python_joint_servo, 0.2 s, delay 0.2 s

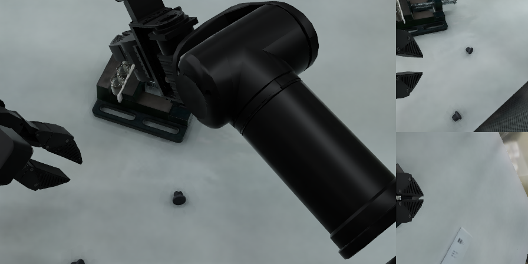R joints -65 -2 58 -55 -55 48 -6, 668 121 93, 55 45 -70, 64 -77 0, 5. L joints -36 52 -35 -103 -16 -4 -78, 463 171 94, 19 -43 -88, -76 51 -41, 24. Camera 165 -36 772, 47 5 -88, 10 -99 0
right.servo_j([-1.136, -0.037, 1.016, -0.962, -0.956, 0.836, -0.104])
right.gripper.move(0.005)
left.servo_j([-0.621, 0.901, -0.605, -1.805, -0.284, -0.075, -1.361])
left.gripper.move(0.024)

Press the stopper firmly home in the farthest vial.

right.servo_j([-1.117, -0.035, 1.033, -0.944, -0.944, 0.799, -0.091])
